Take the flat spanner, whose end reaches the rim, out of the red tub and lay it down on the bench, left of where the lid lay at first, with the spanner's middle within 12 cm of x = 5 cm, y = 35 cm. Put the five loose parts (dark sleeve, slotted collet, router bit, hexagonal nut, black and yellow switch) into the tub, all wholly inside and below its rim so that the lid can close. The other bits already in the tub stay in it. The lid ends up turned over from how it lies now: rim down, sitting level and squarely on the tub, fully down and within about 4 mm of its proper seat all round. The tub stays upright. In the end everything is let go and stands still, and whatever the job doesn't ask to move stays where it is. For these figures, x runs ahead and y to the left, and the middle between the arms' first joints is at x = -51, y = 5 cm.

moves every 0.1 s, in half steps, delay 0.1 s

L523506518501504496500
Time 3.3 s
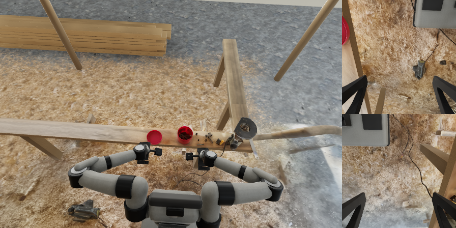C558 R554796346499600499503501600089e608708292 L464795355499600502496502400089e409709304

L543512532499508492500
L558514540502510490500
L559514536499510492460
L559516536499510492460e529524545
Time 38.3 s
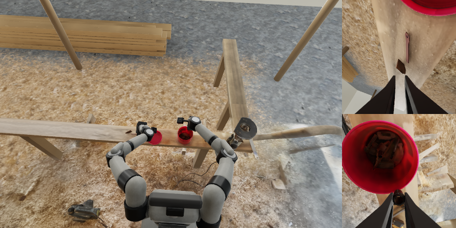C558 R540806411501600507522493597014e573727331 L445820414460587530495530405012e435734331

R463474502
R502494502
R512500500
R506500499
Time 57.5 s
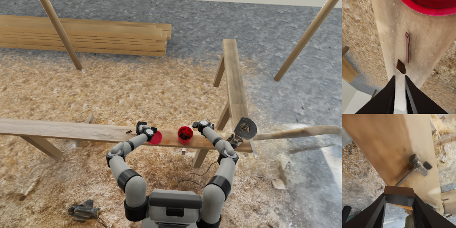C558 R570817404518598497542495590034e575728330 L445820414460587530495530405012e435734331

R444484507501494508490
R438482506501496508490
R424480508500496510490
R438482508501496508490
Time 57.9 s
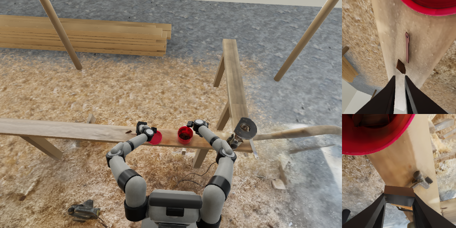C558 R559815405514599498540497592034e572727331 L445820414460587530495530405012e435734331

R442478509501496508490
R438476506501496508490
R432472509500496510490
R438476508501494508490
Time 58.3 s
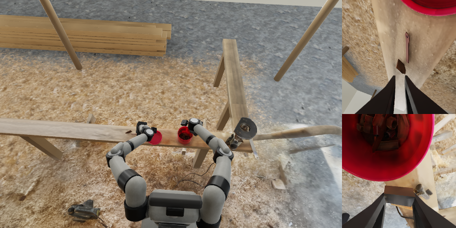C558 R548812407509600499537498593034e569727332 L445820414460587530495530405012e435734331

R454476507501496506490
R463476504501498506490
R467474505501498506490
R469476503499496506490
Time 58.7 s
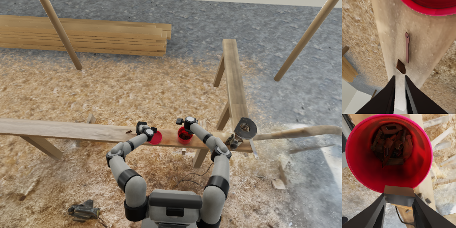C558 R542809408505600500535498594034e567726333 L445820414460587530495530405012e435734331

R469480503499496506490
R475482502
R479484503
R481484503
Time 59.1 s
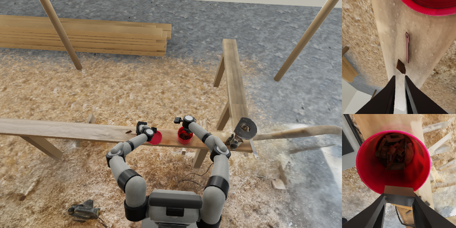C558 R538807408504600500534499594034e566726334 L445820414460587530495530405012e435734331

R484486501499498504490
R486486502
R488488502
R488488502
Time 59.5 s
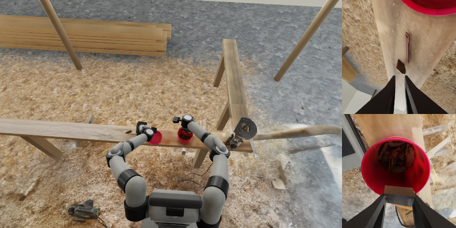C558 R536806408502600500533500594034e565725334 L445820414460587530495530405012e435734331

R489488502
R494490501e506502499
R498492502e506502499
R498494502
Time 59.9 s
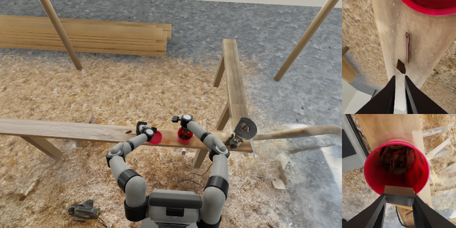C558 R534804410501600500533499594034e564725334 L445820414460587530495530405012e435734331

hold
hold
hold
hold
hold
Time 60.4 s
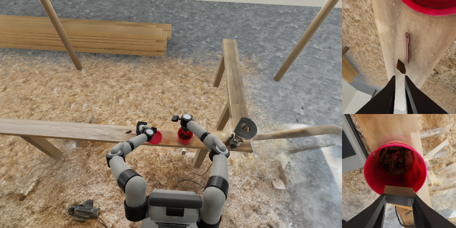C558 R534804409501600500533500594034e565726334 L445820414460587530495530405012e435734331

hold
R497530493
R494558489502500502490
R498554489
R499550496
R499548508
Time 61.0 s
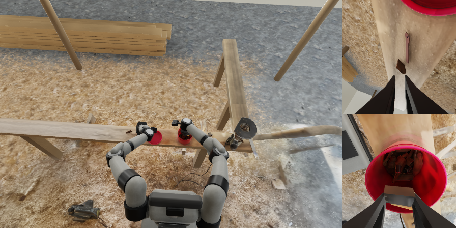C558 R534814406500600498533502594034e564732334 L445820414460587530495530405012e435734330

R499556508 L509502495492516497500
R498568498 L516504488487530494500
R498552500 L517506483483534491516
R497530504 L515506482481534491516
